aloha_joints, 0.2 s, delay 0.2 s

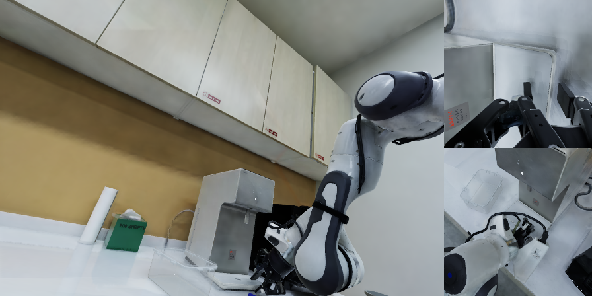R joints -3 25 -5 -142 -13 211 -84, 624 -45 27, 70 -1 -71, -71 -1 -70, 36. Camera 91 464 194, 83 -42 36, -51 -83 22
[-0.048, 0.428, -0.089, -2.475, -0.219, 3.689, -1.471, 0.40]

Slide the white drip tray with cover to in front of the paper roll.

[-0.067, 0.452, -0.068, -2.430, -0.242, 3.662, -1.443, 0.41]
